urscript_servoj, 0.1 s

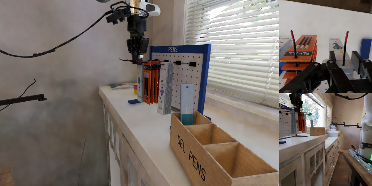R joints -11 4 13 -97 -2 101 15, 587 6 228, 0 0 -100, 21 98 0, 33. Camera 163 -463 272, 66 70 -27, 73 -68 0
servoj([-0.1967, 0.0663, 0.2237, -1.6852, -0.0327, 1.7626, 0.2535])
rq_move(160)

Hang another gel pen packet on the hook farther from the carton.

servoj([-0.1959, 0.0898, 0.2230, -1.6625, -0.0345, 1.7598, 0.2585])
rq_move(199)
